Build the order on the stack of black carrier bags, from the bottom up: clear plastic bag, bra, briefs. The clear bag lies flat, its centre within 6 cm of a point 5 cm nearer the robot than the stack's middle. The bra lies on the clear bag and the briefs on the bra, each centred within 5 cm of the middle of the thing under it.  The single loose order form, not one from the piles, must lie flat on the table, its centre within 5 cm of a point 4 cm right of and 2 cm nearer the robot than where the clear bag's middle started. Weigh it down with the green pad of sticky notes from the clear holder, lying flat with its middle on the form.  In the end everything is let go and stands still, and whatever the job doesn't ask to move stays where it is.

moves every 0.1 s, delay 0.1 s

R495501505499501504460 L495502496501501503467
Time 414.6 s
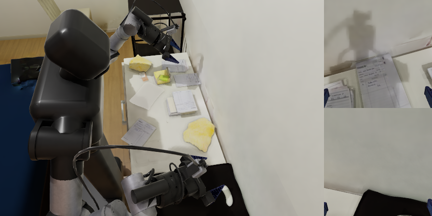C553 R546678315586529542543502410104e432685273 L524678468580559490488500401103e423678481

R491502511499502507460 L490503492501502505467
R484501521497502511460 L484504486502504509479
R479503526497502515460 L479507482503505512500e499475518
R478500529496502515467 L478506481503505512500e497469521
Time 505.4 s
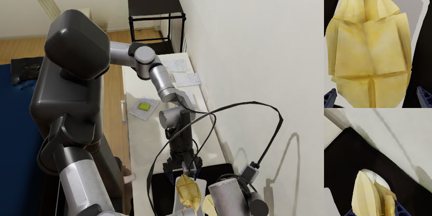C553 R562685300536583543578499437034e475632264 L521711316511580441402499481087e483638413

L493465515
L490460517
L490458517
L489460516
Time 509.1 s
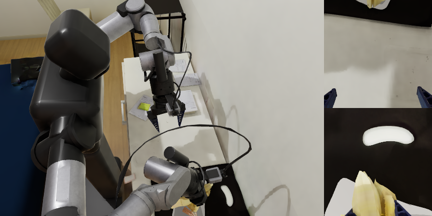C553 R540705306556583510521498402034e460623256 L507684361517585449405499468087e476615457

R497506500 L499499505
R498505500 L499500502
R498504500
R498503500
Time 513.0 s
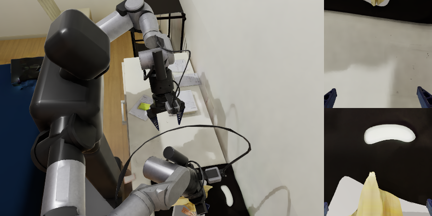C553 R539701306555583511520499402103e458620256 L507684362517585449405499468087e476615457

R496468499500500501500
R491469498499500503500
R487471498499500504500
R484473498499500504500
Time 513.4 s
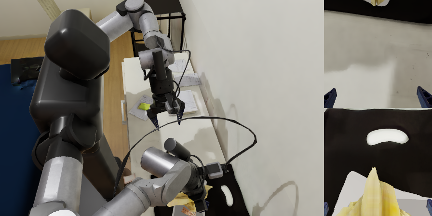C553 R535688305551586510520500402103e454611257 L507684362517585449405499468087e476615457

R481474497498500504500
R481474497498499504500
R481475497499499505500
R481475496499500505500
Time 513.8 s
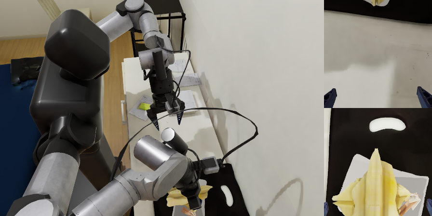C553 R527679304545589509521500402103e450604258 L507684362517585449405499468087e476615457

R490485497
R498495499e495493503
Re498496502
hold
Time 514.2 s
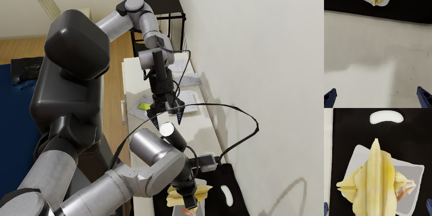C553 R525675303543590508521499402103e447600260 L507684362517585449405499468087e476615457

hold
hold
hold
hold
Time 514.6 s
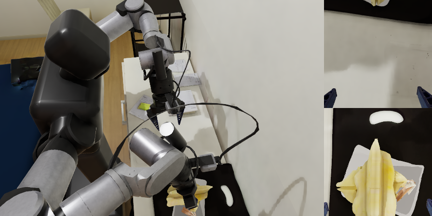C553 R525675304543590508521499402103e447600260 L507684362517585449405499468087e476615457

hold
hold
hold
hold
